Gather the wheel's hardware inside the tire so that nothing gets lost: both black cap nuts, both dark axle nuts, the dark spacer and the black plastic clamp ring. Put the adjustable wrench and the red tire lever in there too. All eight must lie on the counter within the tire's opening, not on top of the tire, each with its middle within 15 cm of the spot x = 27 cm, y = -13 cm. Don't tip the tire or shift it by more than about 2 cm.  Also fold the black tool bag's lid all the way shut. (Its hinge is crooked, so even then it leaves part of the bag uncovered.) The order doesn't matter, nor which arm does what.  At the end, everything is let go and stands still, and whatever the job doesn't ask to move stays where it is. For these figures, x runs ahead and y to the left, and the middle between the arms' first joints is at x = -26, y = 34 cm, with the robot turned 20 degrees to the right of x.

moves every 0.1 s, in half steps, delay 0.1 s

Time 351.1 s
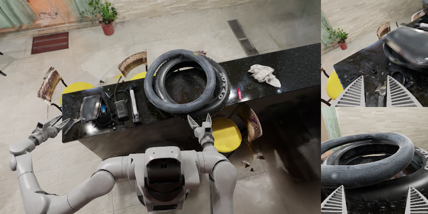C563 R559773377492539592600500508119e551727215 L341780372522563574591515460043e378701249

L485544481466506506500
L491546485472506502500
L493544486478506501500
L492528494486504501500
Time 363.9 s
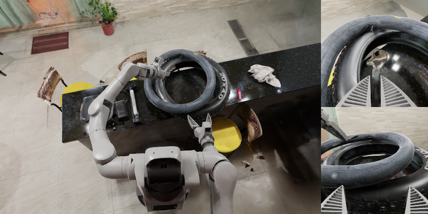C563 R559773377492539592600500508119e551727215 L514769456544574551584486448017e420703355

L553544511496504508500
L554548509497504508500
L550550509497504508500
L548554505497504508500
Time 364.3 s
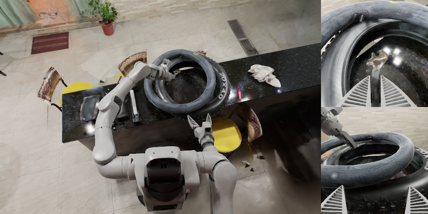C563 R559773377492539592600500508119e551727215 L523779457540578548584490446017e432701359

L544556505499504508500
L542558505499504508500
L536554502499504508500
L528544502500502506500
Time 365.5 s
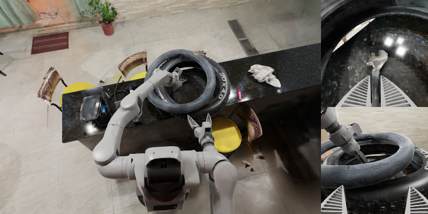C563 R559773377492539592600500508119e551727215 L536802457533583545581500441017e460699358

L502512502502500500500
L502512502
L502510502500500502516
L500506502500500500516
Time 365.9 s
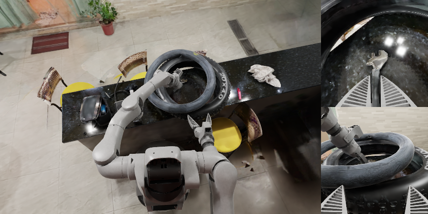C563 R559773377492539592600500508119e551727215 L536805457532583545581500441021e462699358

L502498504502500500511e500500500
L496500504
L498500504
L498500504
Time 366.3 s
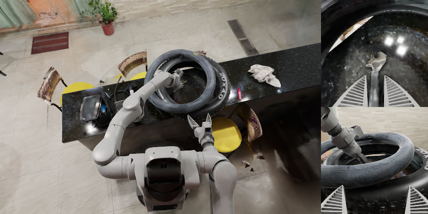C563 R559773377492539592600500508119e551727215 L537804457533583545580501440031e463699358

L498502504
L500500502
hold
hold
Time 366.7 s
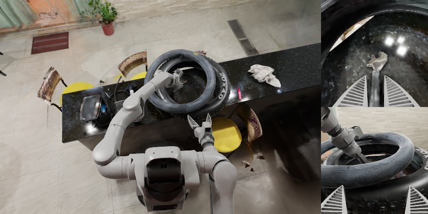C563 R559773377492539592600500508119e551727215 L537805457533583545581501441031e461699358

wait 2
L489466489496494494500
L477432479495488490500
L448416465497488486500
L437416454497488482500
L419426449499490482500
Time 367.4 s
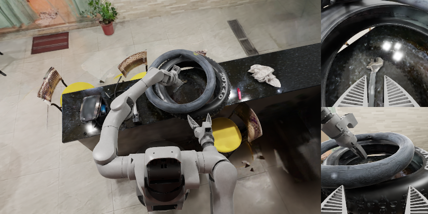C563 R559773377492539592600500508119e551727215 L532786452539580547585489448031e439705358

L417436447499492482500
L415442449501494482500
L417444451501494482500
L417446447503496484500
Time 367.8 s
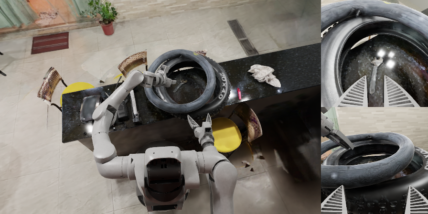C563 R559773377492539592600500508119e551727215 L519772443547574549585478452031e417714350

L419446447503498484500
L419448445505500484500
L420452441505500484500
L427468443503500488500
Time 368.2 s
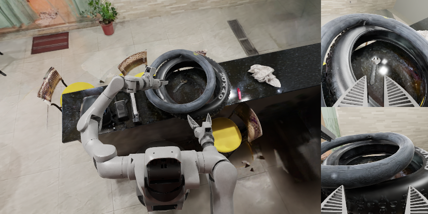C563 R559773377492539592600500508119e551727215 L505759432555566551582469451031e398717336

L435482450503502492500
L443484452503502492500
L439492454502502494500
L437500454502502494500e451476415
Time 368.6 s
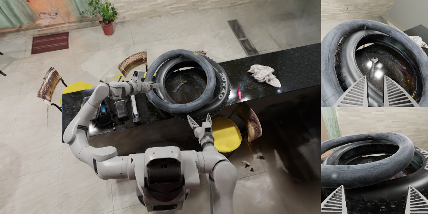C563 R559773377492539592600500508119e551727215 L492751421562559552578464449031e384715319

L433506458502502496500e455470413
L431514458502504500500
L431522458502504500500
L433526456500504500500
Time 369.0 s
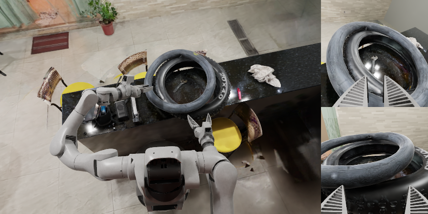C563 R559773377492539592600500508119e551727215 L479750414565555553575464445031e377710303

L437536452498506504500
L439540450498506506500e494512437
L441540450498506504500e498532440
L450550441494506502500
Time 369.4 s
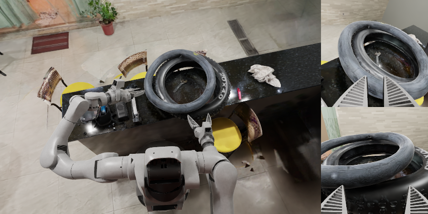C563 R559773377492539592600500508119e551727215 L466753407566555552574467441031e375707290

L448548443494506504500
L447546445494506504500
L447542447494504504500
L445540448496500504500
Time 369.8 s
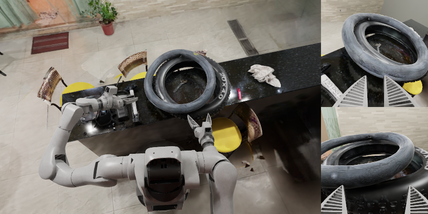C563 R559773377492539592600500508119e551727215 L455758398566558549573469439031e375710278

L447540449496500504500
L447540445494500504500e504498442
L445534448494500504500e504490444
L445534448496498504500
